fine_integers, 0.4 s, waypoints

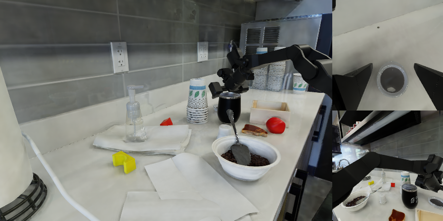R 615 -220 68, 70 -19 -69, -27 -96 0, 81. Camera 59 535 302, 76 -58 -31, -61 -79 -3
61497,-21966,6827,27725,-3765,11869,8089

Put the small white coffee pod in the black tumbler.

57955,-19009,12985,27410,-4846,11302,8202
